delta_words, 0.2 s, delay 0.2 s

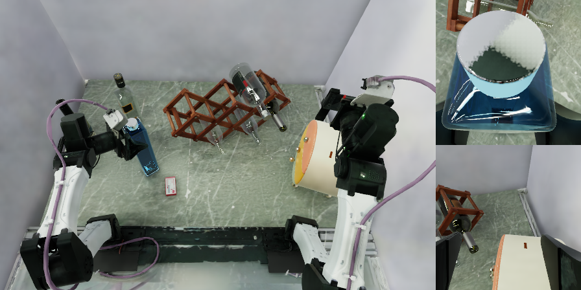R 353 525 454, 22 11 97, 98 1 -22, 87. L -226 728 465, 77 26 58, 61 -3 -79, 59. Camera 947, 3 85 52, 100 -4 0

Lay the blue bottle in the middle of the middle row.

R right 0 tipaway 0 L right 23 up 98 near 1 tipaway 16 cw 3 tipleft 5 close 41
